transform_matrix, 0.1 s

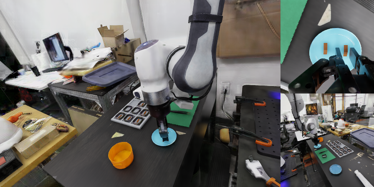R 432 173 31, -1 -1 -100, -47 88 0, 22. Camera 225 530 450, 54 -70 -47, -84 -50 -22
matrix: -0.884 -0.467 -0.012 0.432 -0.467 0.884 -0.008 0.173 0.014 -0.001 -1.000 0.031; gripper: 0.022

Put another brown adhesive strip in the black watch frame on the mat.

matrix: -0.885 -0.465 -0.008 0.436 -0.465 0.885 0.001 0.178 0.007 0.005 -1.000 0.021
